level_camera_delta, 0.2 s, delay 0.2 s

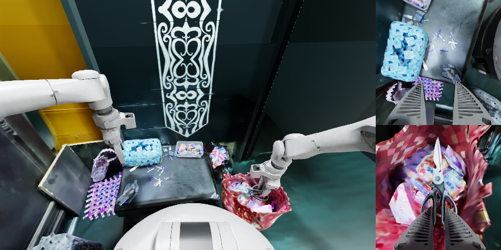R 395 788 413, 1 100 0, 13 0 99, 26. L -302 545 464, 0 100 0, 38 0 -93, 73. Base. Camera 971, 0 62 78, 100 0 0

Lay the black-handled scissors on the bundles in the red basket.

R498502498500500500486 L500500500500500500499 B500500500
